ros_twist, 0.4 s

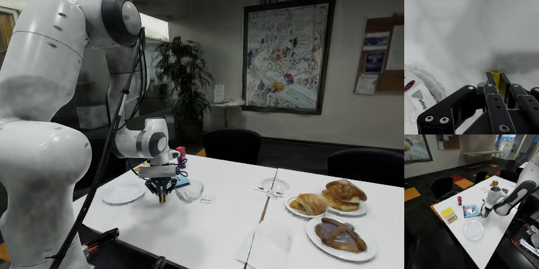R 443 145 17, -2 -2 -100, -56 83 -1, 14. Camera -106 -463 529, 78 56 -28, 58 -82 -3

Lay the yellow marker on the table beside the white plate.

twist: {linear: {x: -0.128, y: -0.059, z: 0.067}, angular: {x: 0.00, y: 0.00, z: -0.07}}
gripper: {position: 0.000}
